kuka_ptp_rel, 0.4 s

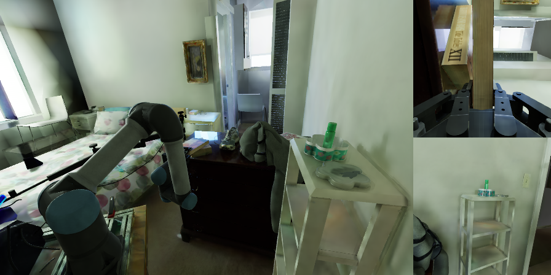R joints -145 -26 115 -269 -79 -90, 410 514 74, 69 72 0, 0 0 100, 22. Camera 272 -501 562, 22 90 -37, 96 -27 -9

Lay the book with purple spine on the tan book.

PTP_REL {A1 0.22, A2 2.00, A3 -2.43, A4 0.43, A5 -0.22, A6 0.00}
GRIP(0.1)
